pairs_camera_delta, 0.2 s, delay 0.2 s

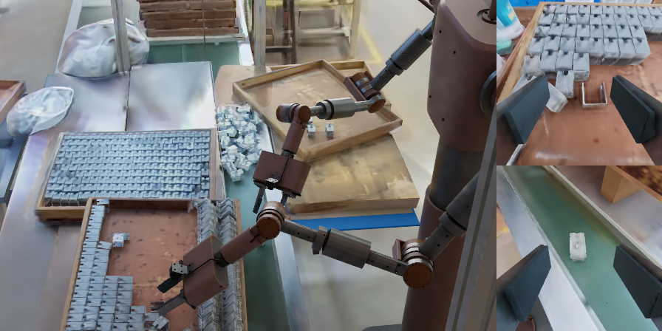R 50 126 1951, -35 93 -14, -88 -27 40, 56. L -182 288 1560, -77 56 30, -11 -58 81, 56. Camera 1312, 0 -81 -59

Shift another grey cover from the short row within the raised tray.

R: position x=-3 y=+11 z=-3 rotation rx=+0.0 ry=-0.4 rz=+0.4 grip=-26 | L: position x=-12 y=+0 z=+0 rotation rx=+0.1 ry=+0.6 rz=-0.8 grip=-40
